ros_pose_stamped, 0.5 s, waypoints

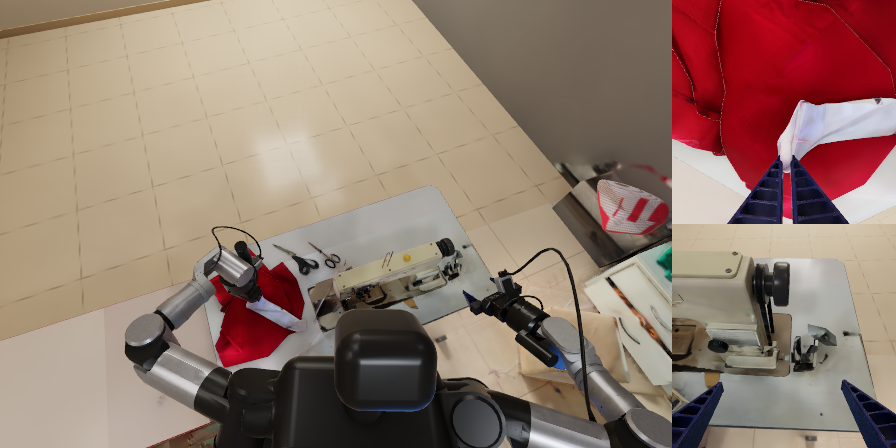R 344 -411 258, 74 33 -58, 41 -91 0, 103. L 331 347 137, -2 0 -100, -37 -93 1, 9. Camera 1 51 1290, 48 -1 -88, 0 -100 1
right_pose: {position: {x: 0.3436, y: -0.4108, z: 0.2579}, orientation: {x: -0.870, y: -0.184, z: -0.447, w: 0.095}}
right_gripper: {position: 0.1034}
left_pose: {position: {x: 0.3310, y: 0.3470, z: 0.1371}, orientation: {x: 0.982, y: -0.191, z: -0.011, w: 0.004}}
left_gripper: {position: 0.0086}

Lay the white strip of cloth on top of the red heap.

left_pose: {position: {x: 0.3675, y: 0.3861, z: 0.1156}, orientation: {x: 0.976, y: -0.220, z: -0.005, w: 0.000}}
left_gripper: {position: 0.0000}
